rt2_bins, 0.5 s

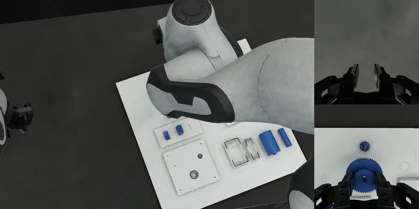R 515 -99 82, 0 0 -100, 18 -98 0, 31. L 430 290 181, 0 0 -100, 18 -98 0, 26. Camera 157 26 1007, 31 -6 -95, -18 -98 0

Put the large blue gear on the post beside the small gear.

0 128 128 128 128 128 128 255 128 128 128 128 128 128 176
